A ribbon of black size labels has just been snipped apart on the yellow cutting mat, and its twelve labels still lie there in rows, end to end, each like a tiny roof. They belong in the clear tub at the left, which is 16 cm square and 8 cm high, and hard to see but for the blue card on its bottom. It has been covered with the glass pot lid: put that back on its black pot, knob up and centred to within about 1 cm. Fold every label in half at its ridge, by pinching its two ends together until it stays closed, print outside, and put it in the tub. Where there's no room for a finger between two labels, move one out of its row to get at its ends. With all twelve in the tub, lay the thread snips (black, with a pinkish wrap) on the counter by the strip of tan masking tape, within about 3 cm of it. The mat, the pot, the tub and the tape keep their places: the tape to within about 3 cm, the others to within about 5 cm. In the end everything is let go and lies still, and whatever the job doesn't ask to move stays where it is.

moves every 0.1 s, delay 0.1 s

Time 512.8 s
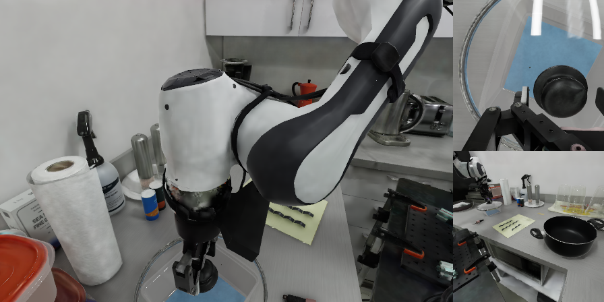C528 R492598319500600500468500405072e590472347

R500500500500500499460
R500500500500500499460
R500500500500500499460
R499500500500500499460
R499500500500500500460
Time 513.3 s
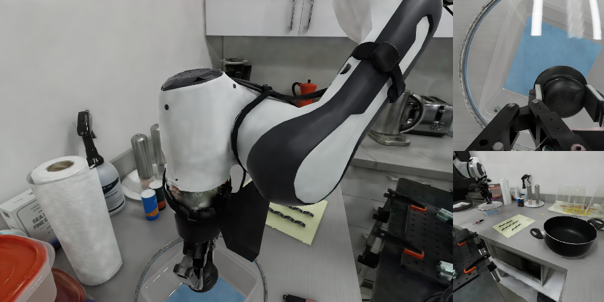C528 R492598319500600500468500405046e590472347

R499500500500500500460
R499500500500500500460
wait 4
R499494500
R499488500
R499483500
R499478500
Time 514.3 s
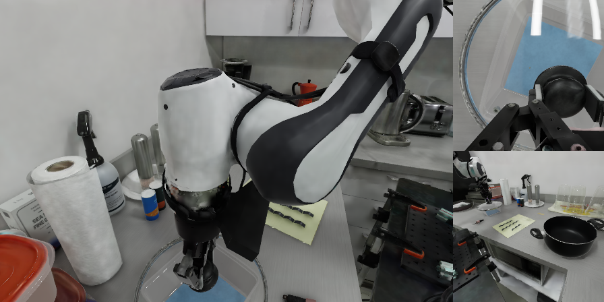C528 R492597319501600501468501405046e590471347

R499457499
R499437499
R505432508
R512435517
R521454529497499501490
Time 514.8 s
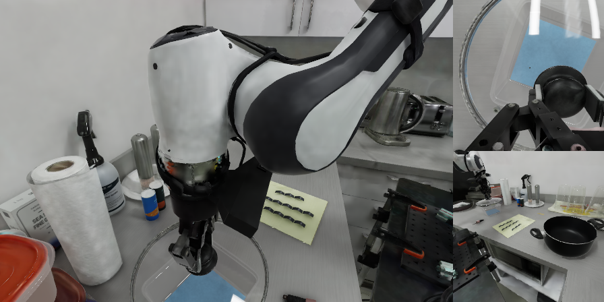C528 R491583321501600502467503406046e595466347

R528473537497498501490
R533487541497498500490
R534494541497498501490
R531495538497498502490
R529493537497498503490
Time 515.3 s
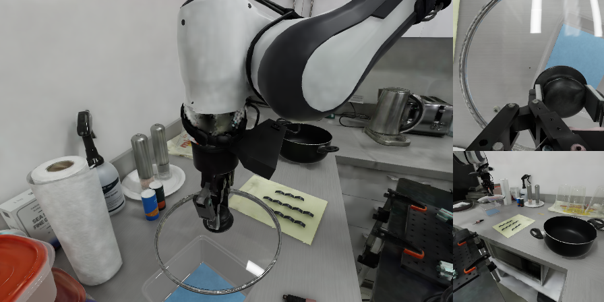C528 R502579339504600502466503406046e605458350

R528491537497498504490
R528490537498498504490
R528490539498498505490
R528491539498498505490
R527491539498498505490
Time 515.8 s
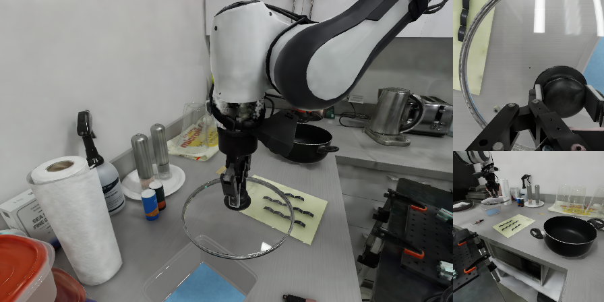C528 R512579354504600501466502406046e612454353

R527491540499498505490
R526491540499497505490
R526491540499497505490
R525492540499498505490
R525492540499498505490
